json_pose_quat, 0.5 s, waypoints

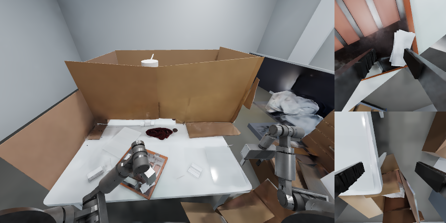R 472 -536 58, -1 2 -100, -1 -100 -2, 96. L 374 133 56, 0 1 -100, -70 -71 -1, 50. Base. Camera 58 -2 767, 82 1 -58, 1 -100 0
{"right": {"position": [0.472, -0.536, 0.058], "rotation": [0.008, -1.000, 0.005, 0.007], "gripper": 0.096}, "left": {"position": [0.374, 0.133, 0.056], "rotation": [0.004, -0.926, 0.378, 0.004], "gripper": 0.050}, "base": [0.000, 0.000, 0.000]}

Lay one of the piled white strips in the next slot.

{"left": {"position": [0.352, 0.114, 0.058], "rotation": [0.000, -0.913, 0.408, 0.001]}}
